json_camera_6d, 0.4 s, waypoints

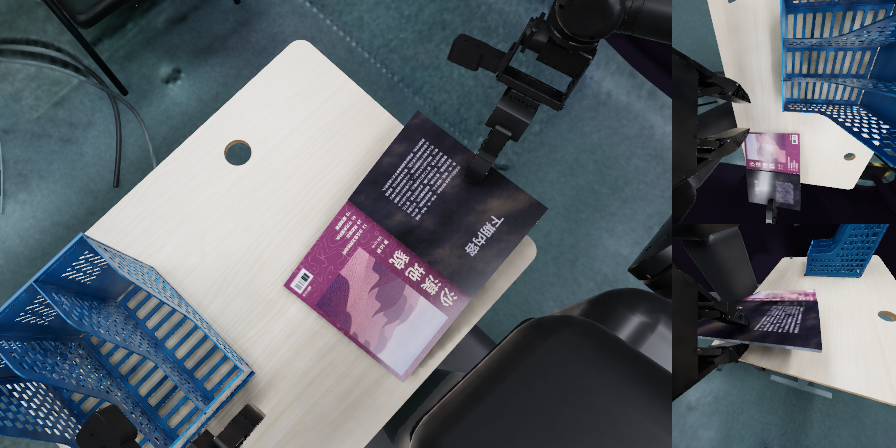R 225 -84 924, -30 67 67, 42 -54 73, 26. L -121 267 759, 29 -13 95, 59 -76 -28, 45. Camera 993, 0 -22 -98
{"right": {"position": [0.225, -0.084, 0.924], "rotation": [-0.856, -0.503, 0.119, 0.420, -0.541, 0.729], "gripper": 0.026}, "left": {"position": [-0.121, 0.267, 0.759], "rotation": [-0.758, -0.637, 0.141, 0.587, -0.760, -0.280], "gripper": 0.045}}

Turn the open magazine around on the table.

{"right": {"position": [0.226, -0.084, 0.924], "rotation": [-0.856, -0.502, 0.121, 0.421, -0.544, 0.726], "gripper": 0.000}, "left": {"position": [-0.121, 0.267, 0.759], "rotation": [-0.757, -0.638, 0.142, 0.587, -0.759, -0.281], "gripper": 0.045}}
